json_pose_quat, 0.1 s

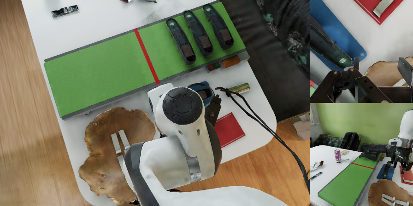R 401 131 121, 2 0 -100, -94 33 -2, 65. Camera 298 178 854, 24 0 -97, 5 -100 1
{"arm": {"position": [0.401, 0.131, 0.121], "rotation": [0.009, -0.578, 0.816, -0.007], "gripper": 0.065}}

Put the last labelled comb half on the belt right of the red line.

{"arm": {"position": [0.464, 0.081, 0.122], "rotation": [-0.002, -0.708, 0.706, -0.001], "gripper": 0.071}}
